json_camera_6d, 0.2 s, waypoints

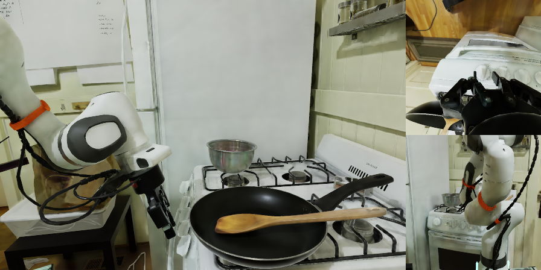R -79 227 598, 38 91 16, -12 -12 99, 45. Camera 336, -4 -98 -21
{"arm": {"position": [-0.079, 0.227, 0.598], "rotation": [-0.917, 0.395, -0.060, -0.117, -0.121, 0.986], "gripper": 0.045}}

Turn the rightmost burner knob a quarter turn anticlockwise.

{"arm": {"position": [-0.076, 0.235, 0.603], "rotation": [-0.917, 0.397, -0.045, -0.103, -0.127, 0.986], "gripper": 0.044}}
